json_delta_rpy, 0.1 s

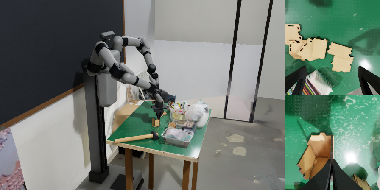R 418 -70 57, -2 -1 -100, 81 58 -2, 2. L 318 175 98, 1 1 -100, -76 65 0, 76. Camera 873 -1652 832, -32 88 -34, 94 34 0

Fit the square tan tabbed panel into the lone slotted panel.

{"right": {"position": {"x": -1.2, "y": 0.0, "z": -0.2}, "rotation": {"roll": -0.1, "pitch": 0.0, "yaw": 4.4}, "grip": 0.00}}
